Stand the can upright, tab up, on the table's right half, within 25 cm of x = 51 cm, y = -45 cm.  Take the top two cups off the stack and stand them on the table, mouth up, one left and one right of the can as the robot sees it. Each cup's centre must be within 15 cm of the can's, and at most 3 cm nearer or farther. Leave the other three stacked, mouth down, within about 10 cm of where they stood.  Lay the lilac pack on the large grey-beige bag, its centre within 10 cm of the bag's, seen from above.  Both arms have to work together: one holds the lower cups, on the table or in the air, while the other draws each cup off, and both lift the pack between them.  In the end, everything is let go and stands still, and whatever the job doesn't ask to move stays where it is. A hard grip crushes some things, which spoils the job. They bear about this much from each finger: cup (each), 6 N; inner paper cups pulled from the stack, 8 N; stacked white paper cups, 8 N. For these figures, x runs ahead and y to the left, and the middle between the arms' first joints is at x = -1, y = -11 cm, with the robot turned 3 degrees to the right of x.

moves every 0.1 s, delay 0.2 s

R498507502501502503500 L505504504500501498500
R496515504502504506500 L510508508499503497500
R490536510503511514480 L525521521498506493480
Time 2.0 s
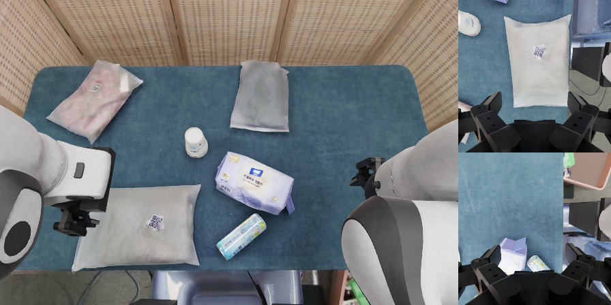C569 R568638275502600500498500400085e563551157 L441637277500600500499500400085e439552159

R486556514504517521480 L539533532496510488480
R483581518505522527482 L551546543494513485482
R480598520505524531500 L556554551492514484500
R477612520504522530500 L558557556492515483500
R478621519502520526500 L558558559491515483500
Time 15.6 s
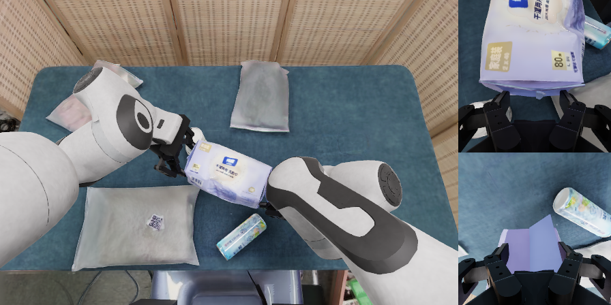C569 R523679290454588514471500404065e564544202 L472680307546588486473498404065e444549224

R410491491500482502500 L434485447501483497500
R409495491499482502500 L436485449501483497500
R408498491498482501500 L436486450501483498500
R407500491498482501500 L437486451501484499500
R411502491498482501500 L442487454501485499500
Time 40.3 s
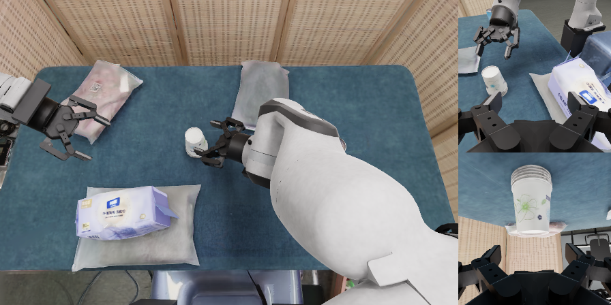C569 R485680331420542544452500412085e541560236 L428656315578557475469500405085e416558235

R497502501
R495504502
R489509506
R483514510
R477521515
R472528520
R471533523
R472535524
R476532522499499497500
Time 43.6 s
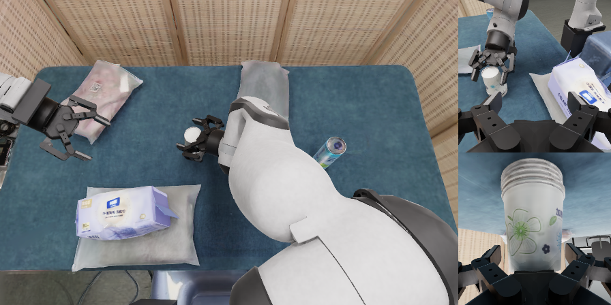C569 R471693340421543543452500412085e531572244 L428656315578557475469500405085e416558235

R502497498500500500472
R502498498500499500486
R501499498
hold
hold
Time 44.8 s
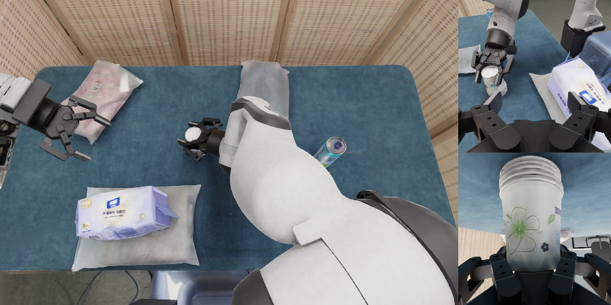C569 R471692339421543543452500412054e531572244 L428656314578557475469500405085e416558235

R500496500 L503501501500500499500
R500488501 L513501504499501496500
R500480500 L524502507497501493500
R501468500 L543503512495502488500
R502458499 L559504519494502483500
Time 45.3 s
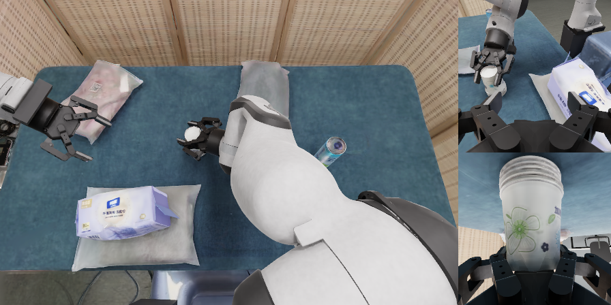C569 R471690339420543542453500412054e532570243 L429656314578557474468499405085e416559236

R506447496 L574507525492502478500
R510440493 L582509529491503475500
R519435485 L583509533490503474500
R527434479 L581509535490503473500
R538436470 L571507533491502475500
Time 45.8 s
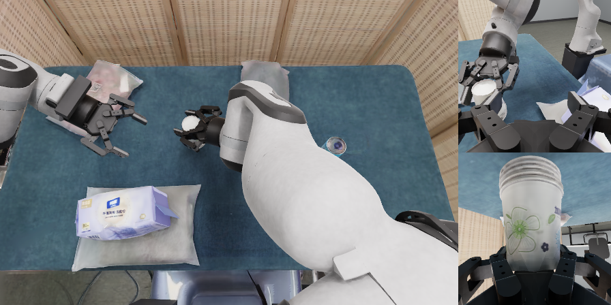C569 R471673340419542542454500411054e538562236 L454657318585540467464498407085e417563243

R546439463 L562505530492501477500
R545444461 L548506524494500483500
R543450462 L540504518496499487500
R535463470 L532501512497499490500
R527475477 L526499509499498493500
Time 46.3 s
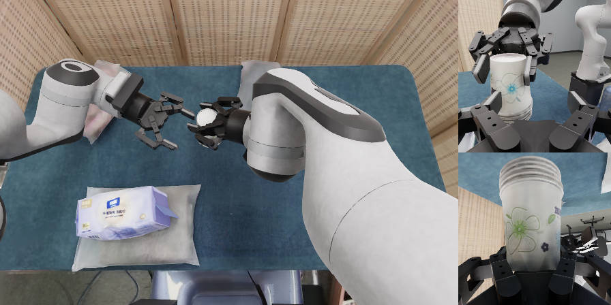C569 R485651331420543542454500411054e551550220 L480660323590516460459498409085e417575255

R516487486 L520499509500497495500
R508496494 L516500509500496496500
R504501499 L511501509500496496500
R502503502 L507501509500496497500
R502502503 L505501510500496497500
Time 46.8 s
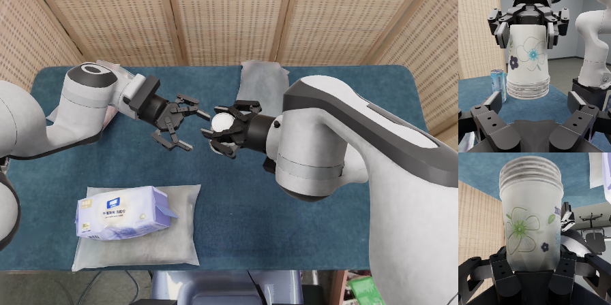C569 R494642323419541542454500411054e561545208 L489660322590511457457498410085e419577258

R502501504 L504501510500495497500
R502501504 L504501510500495497500
R501501503 L504500510500496497500
R500500503 L502500508500497497500
R499500503 L501501506500498497500
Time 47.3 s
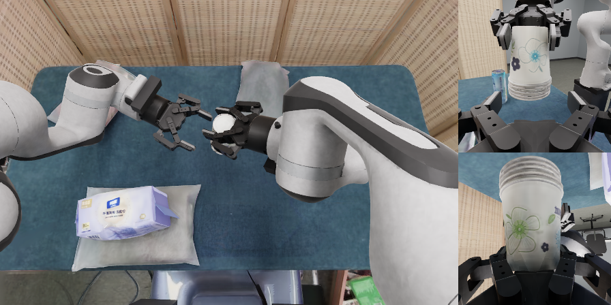C569 R494642323420542543453500412054e561545208 L490660323591511459459498409085e419577258

R499499503 L500501505
R499499502 L500502503
R499500502 L499501503
R499500502 L499500502
L499499502
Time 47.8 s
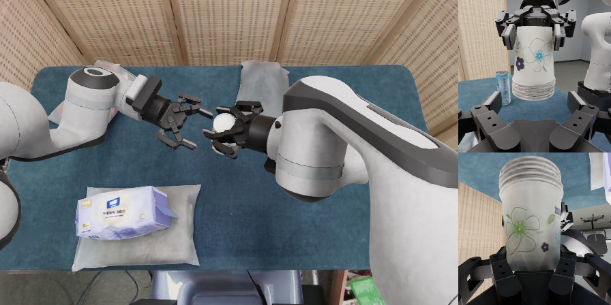C569 R494642324420542543453500412054e561545208 L490660324592509461461498408085e419578258

L499499502
hold
R499502501
R499502501
hold
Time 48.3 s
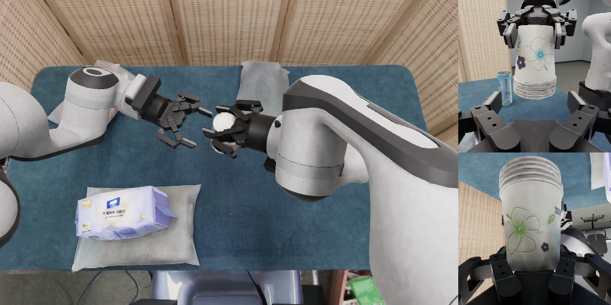C569 R494642324420542543453500412054e561545208 L490660325592508462462499408085e418579259

hold
R500502501
hold
hold
hold
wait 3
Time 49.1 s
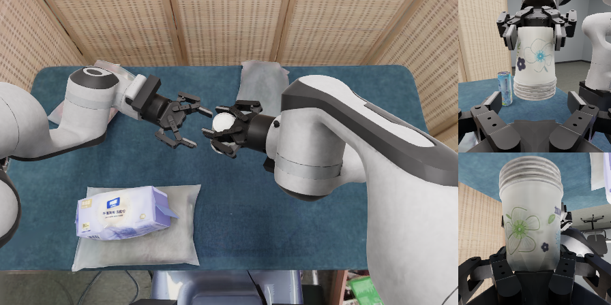C569 R494642324420543543453500412054e561545208 L490660325592508461461499408085e418579259

L503500498
L505501497
L513502494501499501500
L519503491
L526504488502498501500
L531505486502496502500
L529505487502495502500
L525504487502495503500
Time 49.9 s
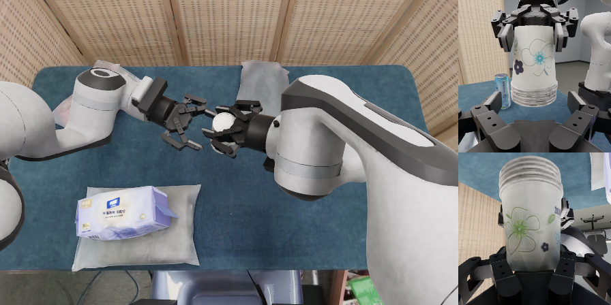C569 R494642324420543543453500412054e561545208 L496660323591507460460501408085e420579259

L518502488502496503500
L513500489501496504500
L511499490501496504500
L511499491501496504500
L510500492501496504500
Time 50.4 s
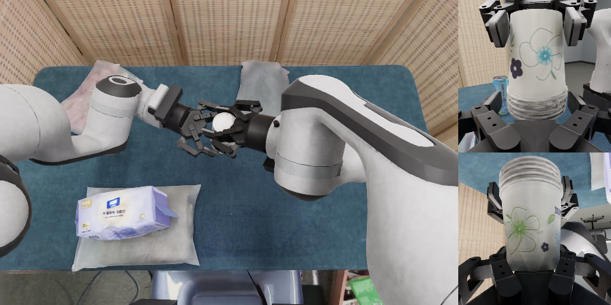C569 R494642324420543543453500412054e561545208 L504662320592506461460502408085e422578259

L509500492501496504500
L506500494501496504500
L503500495501496504500
L502499496502496503500
L501499496502496503500
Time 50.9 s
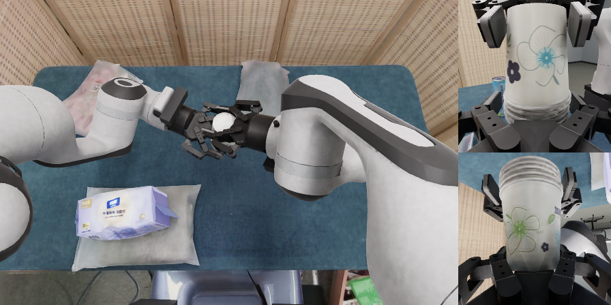C569 R494642324420543543453500412054e561545208 L507662319592507461461501408085e424577259

L501499496501496503500
L500499495501497503500
L500499494500499503500
L499499496
hold
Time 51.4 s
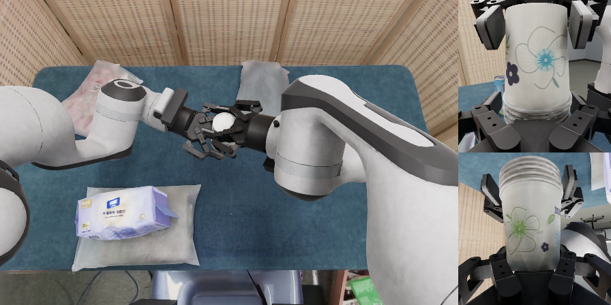C569 R494642324420543543453500412054e561545208 L507662319593509464463502407085e424575257

hold
L499502502
L500502502
L500502502
L501501502
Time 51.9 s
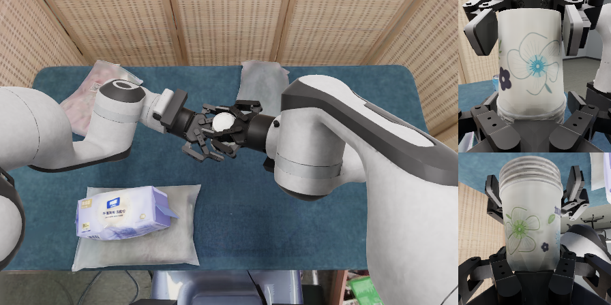C569 R494642324420543543453500412054e561545208 L507661317593511464464502407085e425573256

L501501502
L502501501
L501501501
L501501502
L501501502
L501501502
L501500502
L500500502
L500499502
hold
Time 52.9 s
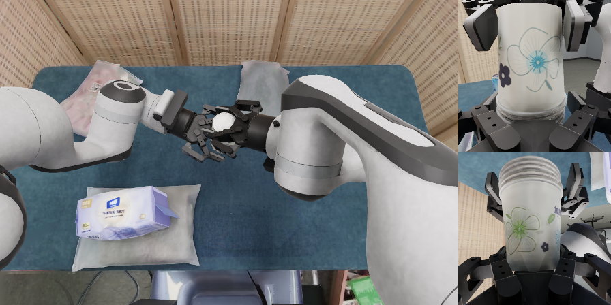C569 R494642324420543543453500412054e561545208 L507662318593510464464501407085e425573256

hold
hold
hold
hold
hold
hold
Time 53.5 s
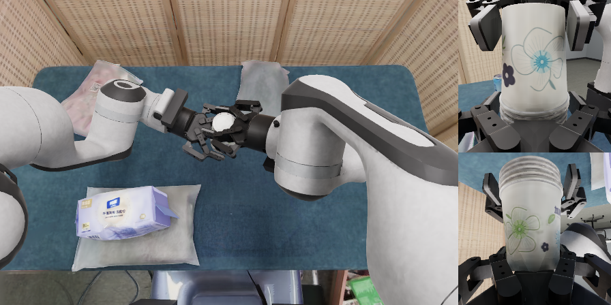C569 R494642324420543543453500412054e561545208 L507662318593510464464501407085e425574257

hold
L499500500500500500485
L499500500501500500485
L499500500501500500487
hold
hold
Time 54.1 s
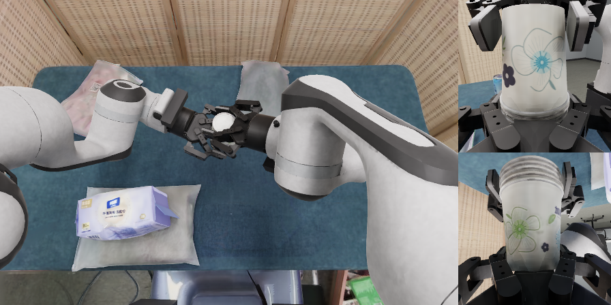C569 R494642324420542543453500412054e561545208 L507662318593510464463501407070e425574257

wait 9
R501500500500499500531
R501500500500499500531
R501500500500499500529
R500500499500499500518
R499500499500499500506
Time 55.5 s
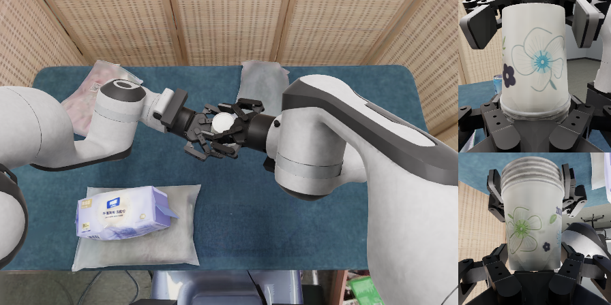C569 R494642324420542543453500412073e561545208 L507662318593510464463502407070e425574257

R499500498
R499500498
R499500498
hold
hold
hold
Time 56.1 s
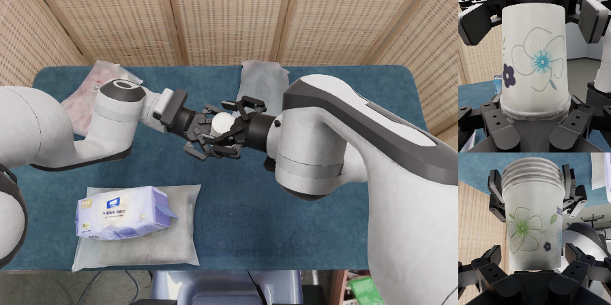C569 R494642324420542543453500412085e561545208 L507662318593510464463502407070e425574257

hold
R503500498
R506500497
R512500494500500502500
R517499491501500503500
R517499492505500509500
